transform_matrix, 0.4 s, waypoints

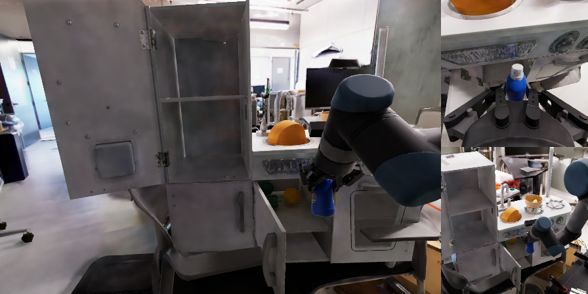R 609 12 182, 53 -28 -80, -48 -88 -1, 41. Camera 204 404 421, 93 -29 -23, -31 -95 -6
matrix: 0.703 -0.479 0.526 0.609 -0.389 -0.878 -0.279 0.012 0.595 -0.008 -0.803 0.182; gripper: 0.041

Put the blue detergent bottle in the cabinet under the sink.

matrix: 0.593 -0.580 0.558 0.660 -0.423 -0.814 -0.397 0.003 0.685 -0.001 -0.729 0.102; gripper: 0.001
